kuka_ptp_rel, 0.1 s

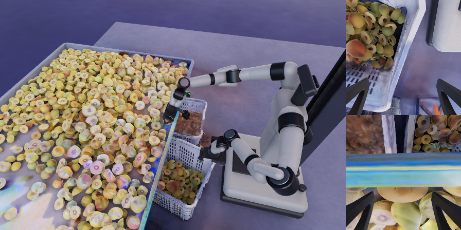R joints -62 6 -43 -54 -68 -55 -61, 598 -24 442, 31 0 -95, 2 100 1, 74. L joints -53 74 -74 -141 -7 57 -58, 306 186 388, 0 0 -100, -100 0 0, 89. Camera 381 799 1399, 15 -66 -74, -97 -22 1

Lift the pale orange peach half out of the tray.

R: PTP_REL {A1 0.21, A2 0.12, A3 -0.14, A4 -0.21, A5 0.00, A6 0.16, A7 0.08}
R: GRIP(73.8)
